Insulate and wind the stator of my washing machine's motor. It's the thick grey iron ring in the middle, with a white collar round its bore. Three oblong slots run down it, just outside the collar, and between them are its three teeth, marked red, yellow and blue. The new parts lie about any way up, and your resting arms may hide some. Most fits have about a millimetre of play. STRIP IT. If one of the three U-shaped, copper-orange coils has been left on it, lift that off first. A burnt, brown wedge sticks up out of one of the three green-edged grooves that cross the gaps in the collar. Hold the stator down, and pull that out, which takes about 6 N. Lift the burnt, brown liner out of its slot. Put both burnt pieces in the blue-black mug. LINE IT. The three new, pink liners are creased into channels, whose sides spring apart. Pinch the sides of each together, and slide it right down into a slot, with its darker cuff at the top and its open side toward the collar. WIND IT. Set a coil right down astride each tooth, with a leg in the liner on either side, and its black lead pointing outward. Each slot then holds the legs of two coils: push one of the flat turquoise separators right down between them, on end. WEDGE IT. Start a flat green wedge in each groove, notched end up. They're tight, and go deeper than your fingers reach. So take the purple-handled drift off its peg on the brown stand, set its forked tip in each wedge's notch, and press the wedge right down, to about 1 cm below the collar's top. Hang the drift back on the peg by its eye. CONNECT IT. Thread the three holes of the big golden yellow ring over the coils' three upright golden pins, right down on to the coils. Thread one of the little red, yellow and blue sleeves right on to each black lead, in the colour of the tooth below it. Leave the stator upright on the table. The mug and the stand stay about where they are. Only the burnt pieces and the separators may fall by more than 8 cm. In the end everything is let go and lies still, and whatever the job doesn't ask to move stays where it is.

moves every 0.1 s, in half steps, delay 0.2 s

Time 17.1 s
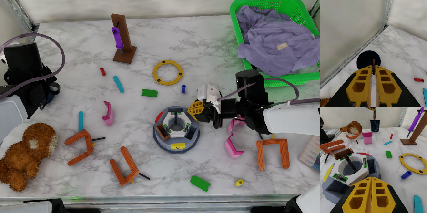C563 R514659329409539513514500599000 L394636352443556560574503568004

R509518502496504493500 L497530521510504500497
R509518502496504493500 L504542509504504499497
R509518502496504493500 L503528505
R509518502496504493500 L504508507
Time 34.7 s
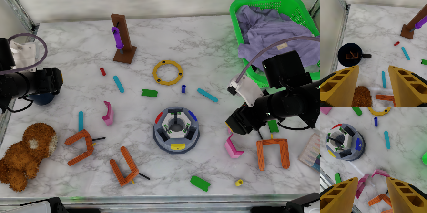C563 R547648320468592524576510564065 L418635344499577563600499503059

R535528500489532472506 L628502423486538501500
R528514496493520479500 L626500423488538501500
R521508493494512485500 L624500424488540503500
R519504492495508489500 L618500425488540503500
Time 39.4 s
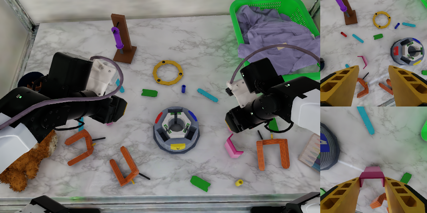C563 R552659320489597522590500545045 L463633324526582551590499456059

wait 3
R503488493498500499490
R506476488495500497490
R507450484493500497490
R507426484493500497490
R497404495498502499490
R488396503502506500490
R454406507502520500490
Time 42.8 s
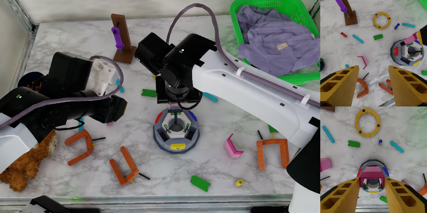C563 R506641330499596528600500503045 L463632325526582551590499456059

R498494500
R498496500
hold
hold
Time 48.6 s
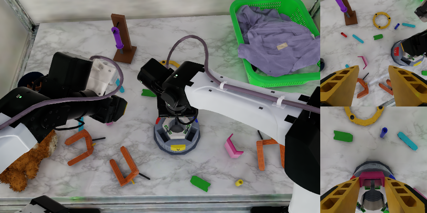C563 R506657328500596527600499503045 L463632325526582551590499456059

R500508502505498503515
R499508502502498501514
R494496508505498503500
R496494509
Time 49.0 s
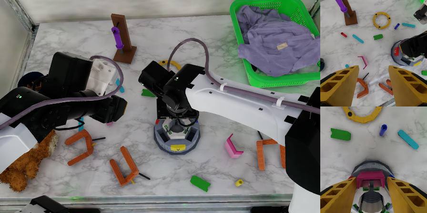C563 R507659327500596527600499503059 L463632325526582551590499456059

R497494507
R497494507
R499494504
R501494504
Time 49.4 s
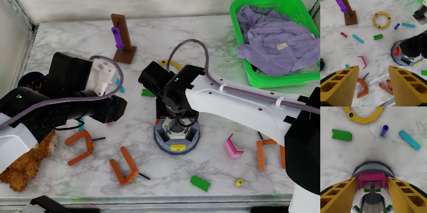C563 R506659327499596528600500503059 L463632325526582551590499456059

R501494504
R501494504
R500494502
R500494502
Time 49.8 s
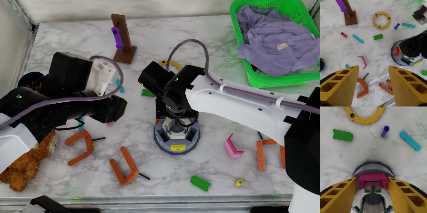C563 R506659328499596528600500504059 L463632325526582551590499456059

R502494501
R502494501
R500496502
R500496502
R500496502
R500496502
R506482499500500498500
R511468493497500497500
R510442491499502496500
R508418490501504496500
R520420471510514491500
R536436444517524484500
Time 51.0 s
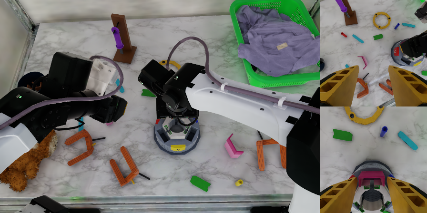C563 R506655328500596528600499504059 L463632325526582551590499456059

R549458419520526479500
R557478409521526477500
R563488409523524476500 L515502494498506500500
R562486414528522479500 L528504489497512503500
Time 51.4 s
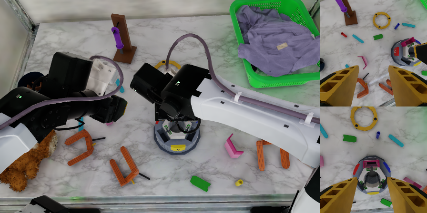C563 R507645320504593537600496499059 L463632325526582551590499456059

R561480418531516483500 L566508476493524506500
R561478420536512486500 L595512468489534507500
R559476420539506491500 L618514458486540509506
R560476422541500492500 L619518454485542514506
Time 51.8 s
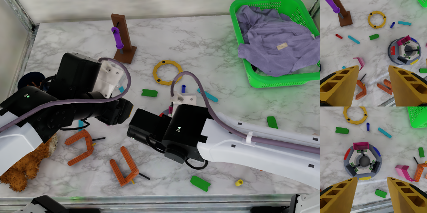C563 R514643302513585551599488494059 L473633322531583546584499446059

R558476423543492498500 L620520450483540516506
R557474427546488502500 L615524447482538519500
R555472428545478508500 L611526446482536521500
R552472430546472512500 L608528444483534523500
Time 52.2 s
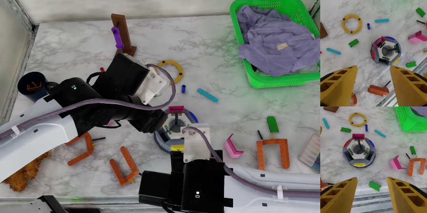C563 R519640287506574567600490502059 L495635316537587534569499428067

R552474430542460515500 L604530443483532524505
R550476431539452518500 L601530441482530527505
R543480445532456515500 L597532440482528529506
R536484461526462513500 L593536439483526533500
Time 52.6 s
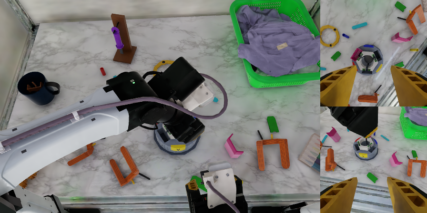C563 R524638272480561577596499527059 L518637310536591522554499416071

R524486490520482506500 L599534442486524530505
R520490508516494500500 L609534446489524525500
R514490515516502496500 L574550458491516523500
R516494517515502492500 L537572467490510521500
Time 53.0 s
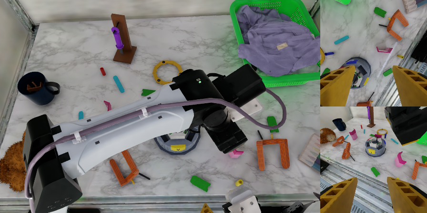C563 R527637265462554575590505543059 L542638304534593515541499409077

R516496517515502492500 L488582476489504525500
R516496515512502491500 L476580483491502523500
R513498513512500491500 L474560487492502518500
R510498508508500492500 L477550491493500516500
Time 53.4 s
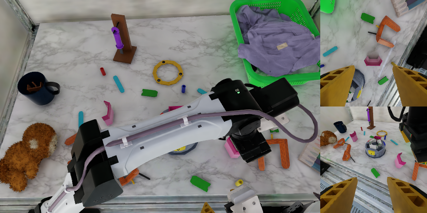C563 R528636266462552576591504542059 L549644300531594512537499407077

R505500505507500494500 L484534493496500511500
L486532495496500511500
L486532495496500511500
L486532495496500509500
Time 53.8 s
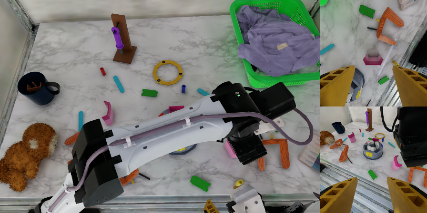C563 R529636267464550579591500542059 L548647300529595511537499407077

L486530495496500509500
L488526494496500509500
L495514497
L496504499
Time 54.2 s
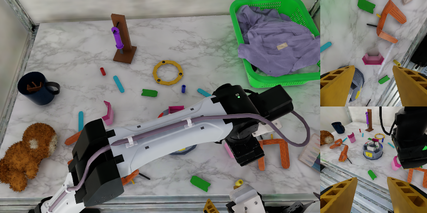C563 R529636267464550579591500542059 L546650299526596510537499407077

L496496499
L498494499
L498494499
L498494499
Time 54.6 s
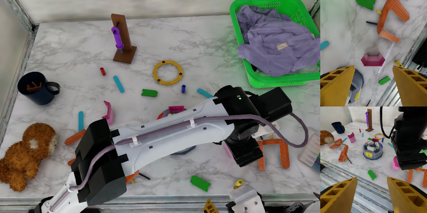C563 R529636267464550579591499542059 L546651299525596509537499407077

L498494499
L500494500
L500494500
L500494502
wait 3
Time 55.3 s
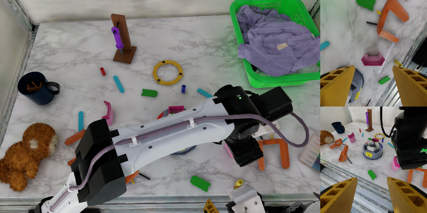C563 R529636267464550579591499542059 L546651299525596509537499407077

hold
L503508503
L504518507501500498500
L504530507
L501544504
L501544504
L503538505501500498500
L510522506
L512508507503500493500
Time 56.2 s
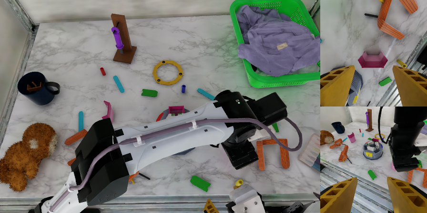C563 R529636267464550579591499542059 L544658298521597508537499407077

L510508508503500493500
L508508506
L508508506
L506508507
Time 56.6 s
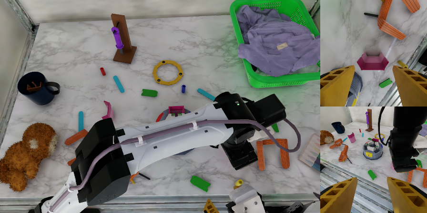C563 R529636267464550579591499542059 L545658299522597508537499407077

L505504505
L503500505
L503496505
L501492504
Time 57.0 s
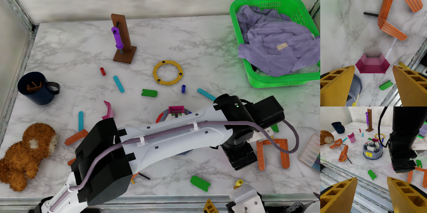C563 R529636267464550579591499542059 L545659299523597509537499407077

L499494502
L499494502
L498494500
L500492500
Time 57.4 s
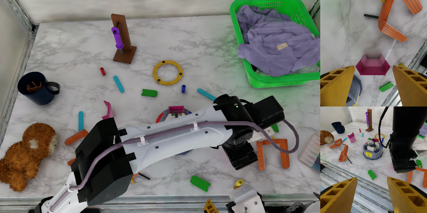C563 R529636267464550579591500542059 L546660299524597509537499407077

L500494500
L500494500
L500494500500500500460
L500494500500500500460
L500494500500500500460
L500494500500500500460
L500494500500500500460
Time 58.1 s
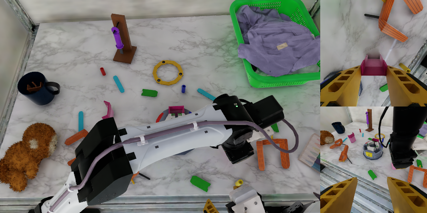C563 R529636267464550579591500542059 L546660299524597509537499407045

L500494500500500500460
L500494500
L500494500
L498496499
L498498499
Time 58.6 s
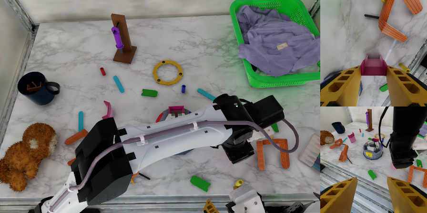C563 R529636267464550579591500542059 L546659300524597509537499407045

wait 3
L493484497499500502490
L488472494499500504490
L488448494
L486432495497500505490
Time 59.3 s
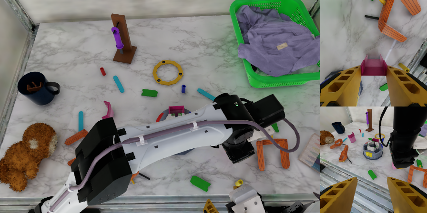C563 R529636267464550579591500542059 L546657299524597509537499407045

L484422500499500502490
L476424503500498500490
L429448510499496504490
L389456516497492507490
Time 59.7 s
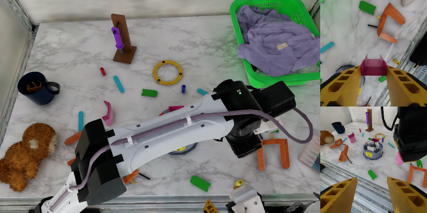C563 R529636267464550579591500542059 L547644301527596511538500407045

L363452520499490504490
L366448525500488500490
L374466521500490500490
L379490518500492500490
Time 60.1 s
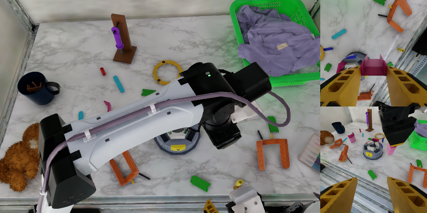C563 R529636267464550579591500542059 L526634304524596512544500410045

L380520514500492500490
L384532515501492498490
L417538515503494493490
L448540514502496491490
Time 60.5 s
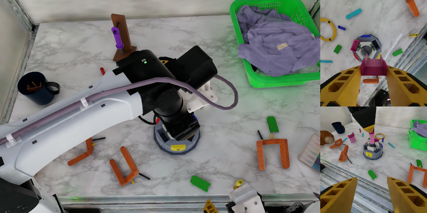C563 R529636267464550579591500542059 L505632307521597513550501413045

L485546508501502494490
L504550501499504494490
L515538501499504494490
L516524500501502494490
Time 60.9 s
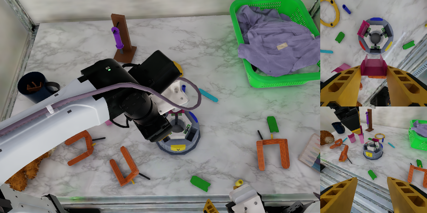C563 R529636267464550579591500542059 L493638308519597514553502415045

L517514502501502494490
L515514503501502494490
L513514501499502494490
L512514499
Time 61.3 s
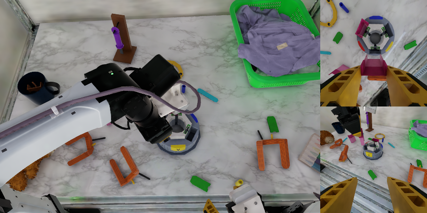C563 R529636267464550579591500542059 L493639308519597514553502415045

L510512500
L508508500
L506504501
L502504500
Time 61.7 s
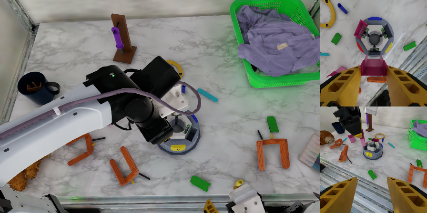C563 R529636267464550579591500542059 L495640308522597514553501415045

L500506498
L498504499
hold
hold
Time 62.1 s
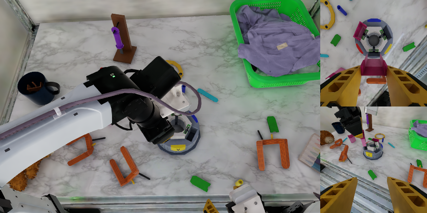C563 R529636267464550579591500542059 L495641308523596514552500415045

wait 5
L500508500
L500512502
L500522502
L502532501
L507532503
L512528506
L512518507
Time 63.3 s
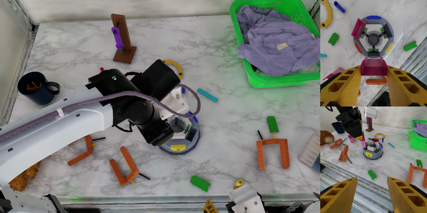C563 R529636267464550579591500542059 L494644307522597513552500415045

L510516506
L507514503
L507512503
L504512501
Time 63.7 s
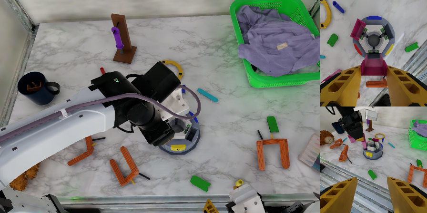C563 R529636267464550579591500542059 L495644308523596514552500415045

L504512501
L504510501
L502506500
hold
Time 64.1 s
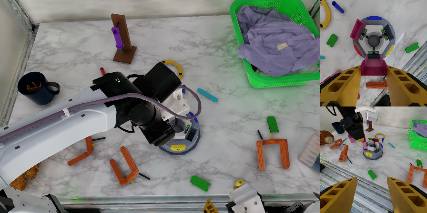C563 R529636267464550579591500542059 L496645308522596514552500415045

hold
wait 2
L500508502
L500514502499500502490
L500520502
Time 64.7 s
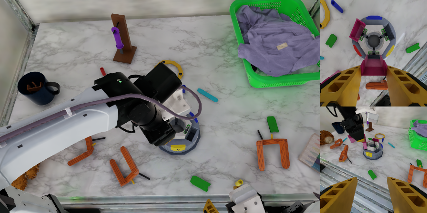C563 R529636267464550579591500542059 L496646308522597514552500415045

L502522501497500505490
L502514501
L500508502
hold
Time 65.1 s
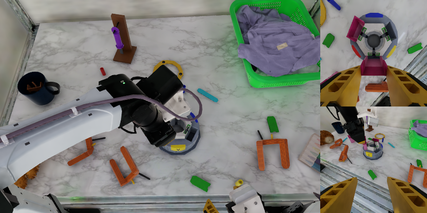C563 R529636267464550579591500542059 L496649308520597512552500415045

hold
hold
L503506503503500497490
L508514508507502494490
L506530507507502494490
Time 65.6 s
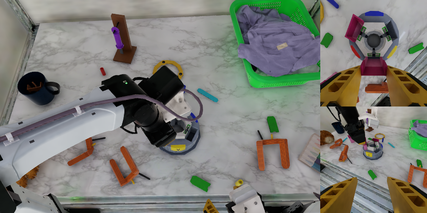C563 R529636267464550579591500542059 L496650309520597512552500415045

L505538505507502494490
L502538501503502497490
L498536500
L498522500
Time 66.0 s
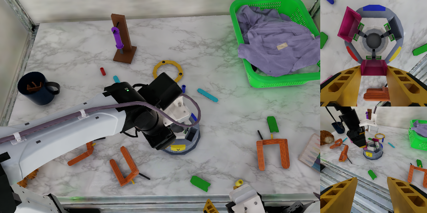C563 R529636267464550579591500542059 L496656308522597513552500415045

L500514500
L500508498
L500508500
L498508500500502502515
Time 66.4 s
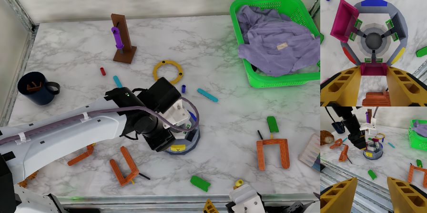C563 R529636267464550579591500542059 L496658308522597514552500415045

L498508500500502502515
L498508500500502502514
hold
hold
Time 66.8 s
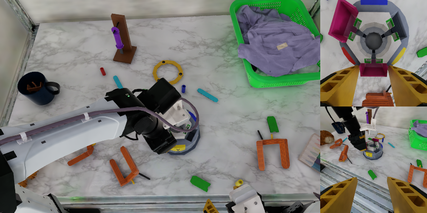C563 R529636267464550579591500542059 L496659308522597514552500415058

hold
hold
hold
hold
hold
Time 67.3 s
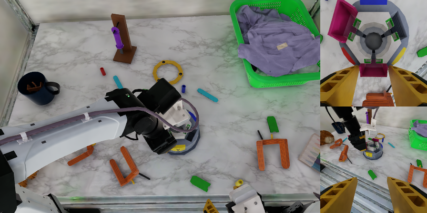C563 R529636267464550579591500542059 L496659308522597514552500414059

L492488494499500502500
L485474489495500505500
L478448485495502505500
L472422484493502506500
L445406501496526507500
L415396516497550507500
L389400534499558502509
L382404540498560500508
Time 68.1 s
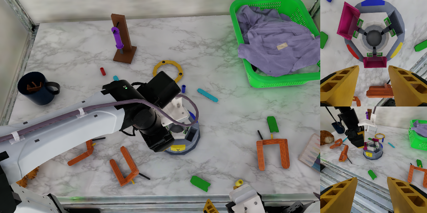C563 R529636267464550579591500542059 L491652311519598510544501410059

L386426539499560494509
L389446536498562492505
L384480531496554491508
L382500532494548491506
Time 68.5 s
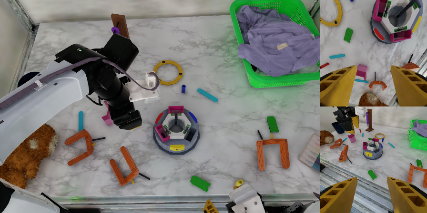C563 R529636267464550579591500542059 L470643323520598508524503403071

L418526525496536491505
L453538519500528490500
L489536498497522488500
L509538484495516489500
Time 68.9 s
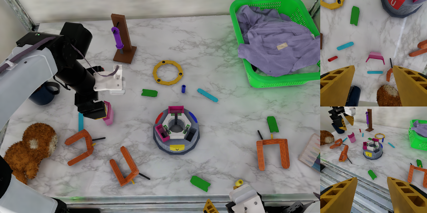C563 R529636267464550579591500542059 L452647331521598504510502401077

L511522485495508489500
L510506489498502490500
L509492496498500490500
L509490496498500490500
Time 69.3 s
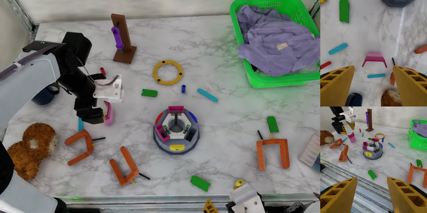C563 R529636267464550579591500542059 L452654329523597501503501400077

L508490492496500491500
L506490492496498493500
L504490493497498495500
L503490493
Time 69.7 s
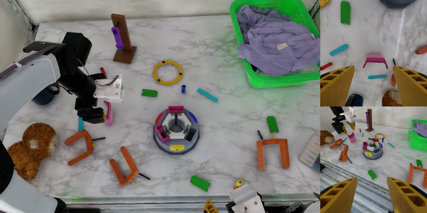C563 R529636267464550579591500542059 L453653330525597502503501400077

L503492493
L501492494
L499492494
L499494494
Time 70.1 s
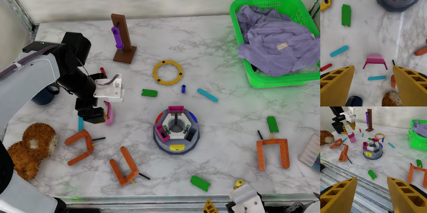C563 R529636267464550579591500542059 L453653329526596501503500400077

L497494497
L500492500
L499492502
L499494502
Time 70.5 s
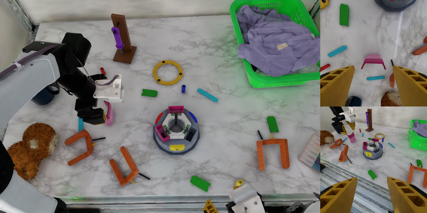C563 R529636267464550579591500542059 L453653328526596500503499400077

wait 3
L501510504504504501500
L502522510506508501500
L501532506504508501500
L500542500502506501500
L500540500500506502500
